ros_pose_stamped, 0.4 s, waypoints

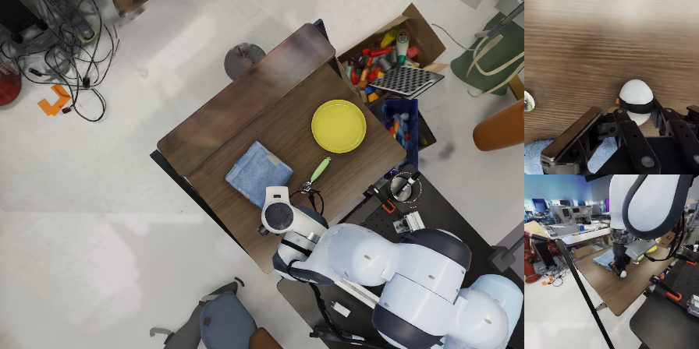R 485 179 27, 0 0 -100, -9 100 0, 29. Camera 494 229 1405, 9 -8 -99, -64 -77 0
pose: {position: {x: 0.4847, y: 0.1790, z: 0.0274}, orientation: {x: 0.044, y: -0.999, z: 0.001, w: 0.002}}
gripper: {position: 0.0287}

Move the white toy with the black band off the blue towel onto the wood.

pose: {position: {x: 0.4839, y: 0.1789, z: 0.0273}, orientation: {x: 0.045, y: -0.999, z: 0.004, w: 0.004}}
gripper: {position: 0.0682}
